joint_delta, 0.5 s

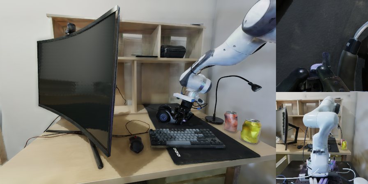R joints -20 53 16 -85 14 127 49, 682 -3 33, -8 42 -90, 93 35 9, 47. Camera 20 398 367, 97 -16 -18, -17 -99 1

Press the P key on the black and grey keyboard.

R492474500485502485504499
